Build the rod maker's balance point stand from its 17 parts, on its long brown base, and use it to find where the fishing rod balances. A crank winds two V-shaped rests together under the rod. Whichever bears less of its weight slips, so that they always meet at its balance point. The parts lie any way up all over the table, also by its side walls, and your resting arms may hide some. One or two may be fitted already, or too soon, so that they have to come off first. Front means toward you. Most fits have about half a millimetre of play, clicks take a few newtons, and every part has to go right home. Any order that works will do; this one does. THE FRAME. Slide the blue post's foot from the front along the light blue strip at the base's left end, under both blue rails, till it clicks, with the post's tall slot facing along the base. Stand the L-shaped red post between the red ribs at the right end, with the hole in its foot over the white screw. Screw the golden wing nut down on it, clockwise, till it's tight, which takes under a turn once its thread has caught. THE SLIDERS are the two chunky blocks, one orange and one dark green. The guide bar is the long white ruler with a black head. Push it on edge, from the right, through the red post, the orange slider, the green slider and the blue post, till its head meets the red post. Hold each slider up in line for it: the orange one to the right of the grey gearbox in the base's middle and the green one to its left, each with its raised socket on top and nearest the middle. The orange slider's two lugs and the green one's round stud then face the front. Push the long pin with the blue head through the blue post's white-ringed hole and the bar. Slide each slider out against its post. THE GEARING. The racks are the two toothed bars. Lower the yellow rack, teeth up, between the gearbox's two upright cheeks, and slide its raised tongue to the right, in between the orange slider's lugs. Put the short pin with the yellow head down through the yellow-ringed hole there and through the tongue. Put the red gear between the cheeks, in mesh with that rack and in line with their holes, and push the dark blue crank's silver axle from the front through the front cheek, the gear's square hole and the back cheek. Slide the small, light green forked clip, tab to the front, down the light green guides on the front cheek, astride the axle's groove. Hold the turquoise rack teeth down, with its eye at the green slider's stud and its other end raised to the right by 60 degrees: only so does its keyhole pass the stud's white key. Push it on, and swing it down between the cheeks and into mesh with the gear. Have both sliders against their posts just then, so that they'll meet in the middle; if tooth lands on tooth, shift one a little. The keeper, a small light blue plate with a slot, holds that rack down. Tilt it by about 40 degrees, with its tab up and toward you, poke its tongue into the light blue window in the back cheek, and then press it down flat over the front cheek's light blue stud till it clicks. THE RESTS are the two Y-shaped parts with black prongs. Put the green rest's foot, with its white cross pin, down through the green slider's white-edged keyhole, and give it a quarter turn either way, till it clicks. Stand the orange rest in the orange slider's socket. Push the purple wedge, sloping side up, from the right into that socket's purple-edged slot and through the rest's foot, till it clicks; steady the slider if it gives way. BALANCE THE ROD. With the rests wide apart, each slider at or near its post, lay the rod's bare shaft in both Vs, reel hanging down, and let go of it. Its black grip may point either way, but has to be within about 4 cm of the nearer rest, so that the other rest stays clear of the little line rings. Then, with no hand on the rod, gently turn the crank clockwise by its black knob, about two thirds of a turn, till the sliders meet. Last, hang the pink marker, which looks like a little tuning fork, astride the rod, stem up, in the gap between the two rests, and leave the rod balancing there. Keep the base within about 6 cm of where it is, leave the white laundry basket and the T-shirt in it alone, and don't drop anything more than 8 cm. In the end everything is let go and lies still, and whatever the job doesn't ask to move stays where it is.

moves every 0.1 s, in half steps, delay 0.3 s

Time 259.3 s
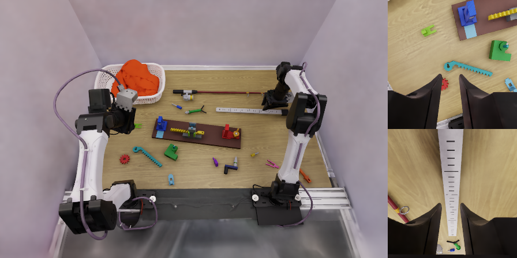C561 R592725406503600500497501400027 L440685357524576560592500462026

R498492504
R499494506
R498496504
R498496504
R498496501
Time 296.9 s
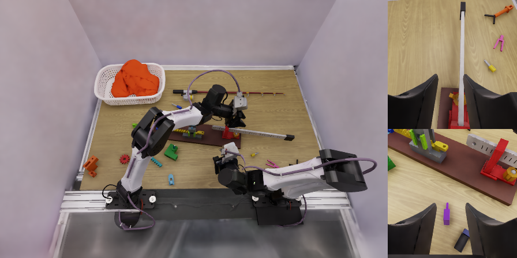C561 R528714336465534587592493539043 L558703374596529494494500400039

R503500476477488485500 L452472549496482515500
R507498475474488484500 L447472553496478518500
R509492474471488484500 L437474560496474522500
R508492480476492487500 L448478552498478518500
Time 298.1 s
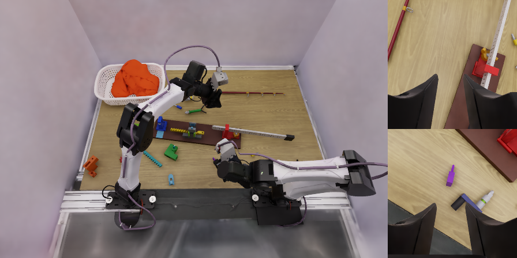C561 R533714324464569562581490558043 L530696394584552514523490403039

R525478477473500493500 L430492530496478522500
R531478475470500492500 L426498523493478525500
R534470476465502493500 L414498524491476529500
R524472483472502495500 L431494524496482522500
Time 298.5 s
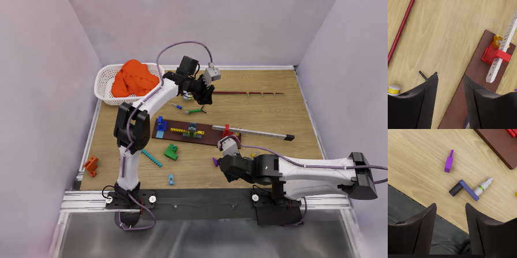C561 R537712321467579552580494560043 L519697398576561520534488407039

R527472479470500496500 L427502518495482523500
R529470475468500496500 L422510511491482526500
R531460475464500498500 L411508509489478530500
R522464479473500500500 L429500514493482525500
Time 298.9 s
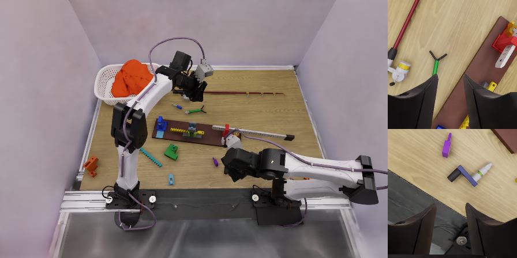C561 R541709318470586541581500559043 L508696401568569524544489411039

R522462482472498503500 L424502510493482525500
R524458485472500505500 L421510502490482527500
R526446491467502509500 L407516500488480531500
R516452491475500510500 L422510501491484526500
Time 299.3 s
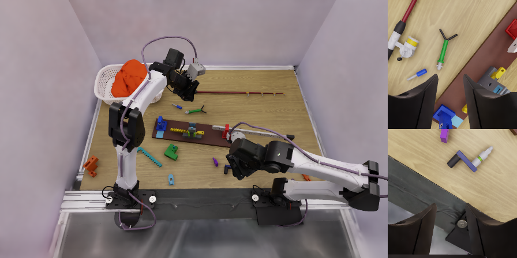C561 R545704315471591529582508556043 L497697402558577526552489415039

R512450504480498514500 L421508500490484527500
R513450518486498518500 L418508495488484528500
R515438538489502523500 L407508490486484529500
R509446533495498521500 L422512494489486525500
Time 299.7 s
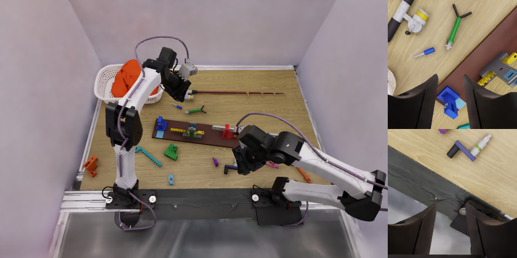C561 R549698316468593520584518551043 L485699401547585525560490421039

R508454539503494518500 L417516488485486528500
R510462549510492515500 L417516483484486529500
R517460569516496516500 L408516477482486533500
R512464562516496513500 L421514482485488528500
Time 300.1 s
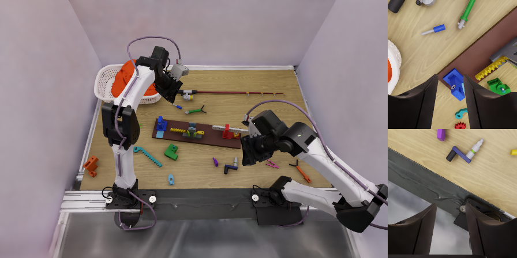C561 R552691322461590520585527545043 L473700399536590523567492426039

R516468564521494509500 L418516478484488529500
R521468571527494507500 L417516473481490528500
R529466585533496506500 L407518466478488531500
R521466578531496505500 L419518469480490527500
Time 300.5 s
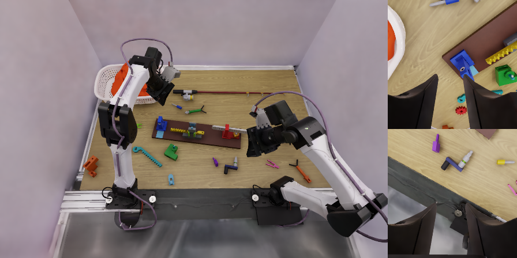C561 R557688330459588525586527543043 L462701396525595519572495431039

R526468577533494501500 L417520466478490528500
R532470580533494498500 L417522459476492529500
R547470590537498496500 L410526449472492533500
R537470579534498496500 L422526452474492529500
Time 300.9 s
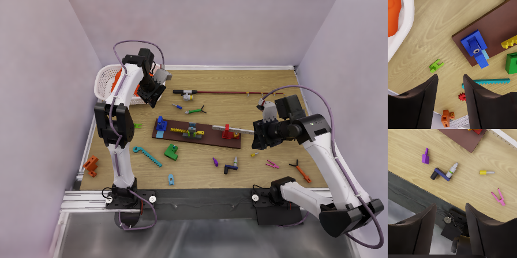C561 R562686338461585535587523544043 L451702393515598514576498435039

R535470573533496494500 L421522448473494527500
R537470569533494491500 L419522445471494528500
R549474573533498488500 L410522436469494529500
R544474565529498489500 L423516444473494527500
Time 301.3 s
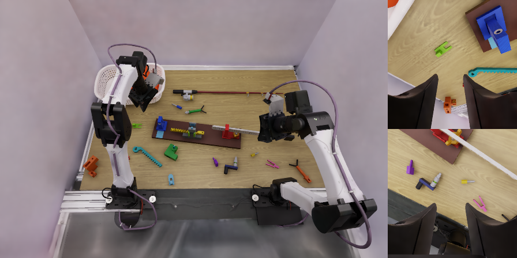C561 R570686347465583544589515543043 L440704388504600506579500439039

R533478557526496491500 L425514440471496525500
R526484547521496492500 L426512437471498525500
R528488546519498492500 L419516428468498528500
R523490540515500494500 L429512435470498524500
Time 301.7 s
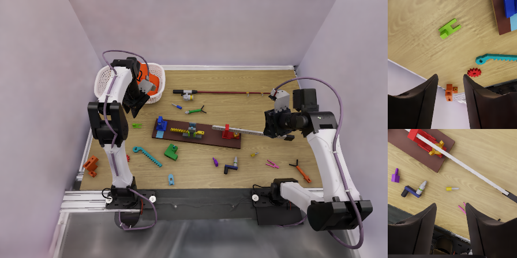C561 R576685353470580551590506543043 L429707382495600496582502442039

R516492533512498496500 L431510434472498523500
R511492526510500497500 L431510431472500523500
R509492523509500499500 L426514420467500523500
R506494523509500499500 L438510436472500520500
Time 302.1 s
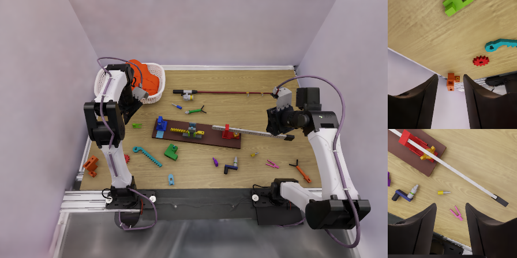C561 R579685356472579555590501544043 L420710374488598485583502445039

R505494521509500499500 L440514437474502519500
R506494518507500500500 L442518433474504519500
R504498512 L439522421472504520500
R502500506 L445516441477504516500
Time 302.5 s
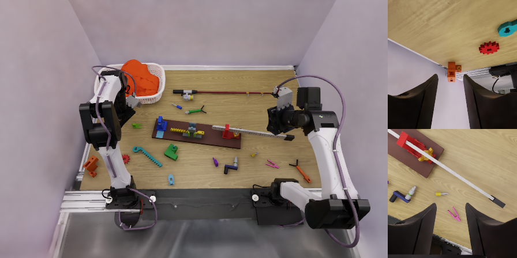C561 R579684357472578557590500544043 L412712365483595474584501446039

L451516449483504514500
L459516456485504513500
R496500498 L464518452486504512500
R496502498 L467516457486504512500
